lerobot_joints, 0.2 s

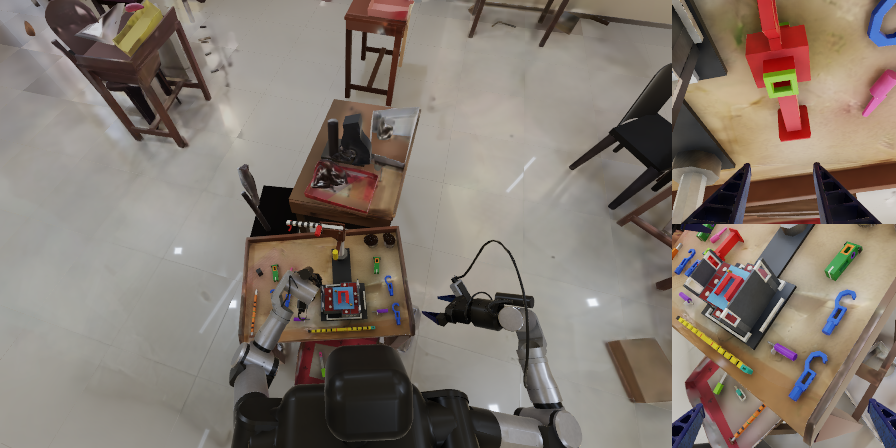R joints 8 -66 -19 -105 -110 70 -121, 341 -313 227, 41 66 -63, 57 -72 -39, 103. L joints -42 22 -22 -89 20 84 -114, 517 137 102, 42 -3 -91, 16 99 5, 42. Camera 51 19 1338, 50 -1 -87, -4 -100 -2
{"right_j1.pos": 7.7, "right_j2.pos": -66.2, "right_j3.pos": -18.8, "right_j4.pos": -104.9, "right_j5.pos": -110.5, "right_j6.pos": 70.1, "right_j7.pos": -121.4, "right_grip.pos": 100, "left_j1.pos": -41.8, "left_j2.pos": 22.2, "left_j3.pos": -21.9, "left_j4.pos": -88.6, "left_j5.pos": 19.9, "left_j6.pos": 83.7, "left_j7.pos": -114.2, "left_grip.pos": 41}

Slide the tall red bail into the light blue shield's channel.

{"right_j1.pos": 7.7, "right_j2.pos": -66.2, "right_j3.pos": -18.8, "right_j4.pos": -104.9, "right_j5.pos": -110.5, "right_j6.pos": 70.1, "right_j7.pos": -121.4, "right_grip.pos": 100, "left_j1.pos": -41.5, "left_j2.pos": 20.7, "left_j3.pos": -21.5, "left_j4.pos": -85.4, "left_j5.pos": 17.9, "left_j6.pos": 81.5, "left_j7.pos": -117.1, "left_grip.pos": 40}
